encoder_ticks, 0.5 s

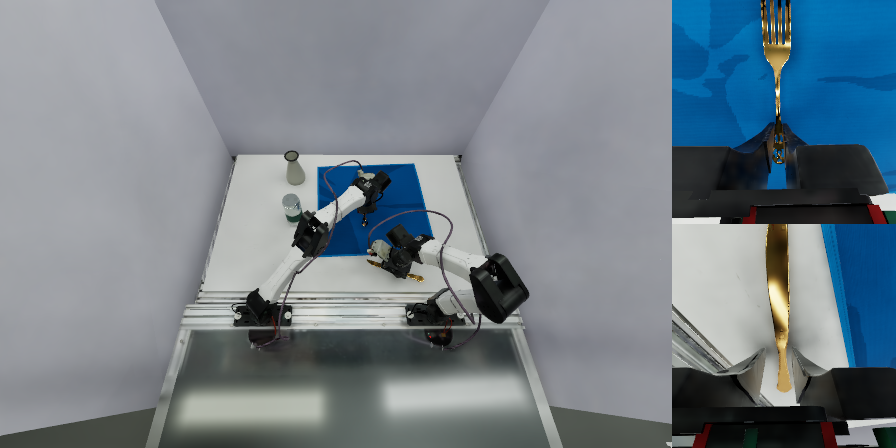R joints 34 75 34 -37 -7 -33, 162 -192 15, 8 21 -97, 93 -38 0, 34. L joints -46 153 147 -64 -19 -44, 423 -76 44, 47 0 -89, 3 -100 2, 11. Camera -181 43 972, 50 0 -86, 0 -100 0
2436,2905,2438,1624,1967,1675,34,1528,3787,3725,1316,1829,1548,11

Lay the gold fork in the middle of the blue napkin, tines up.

2434,2931,2441,1656,1962,1667,34,1529,3786,3711,1319,1827,1548,0
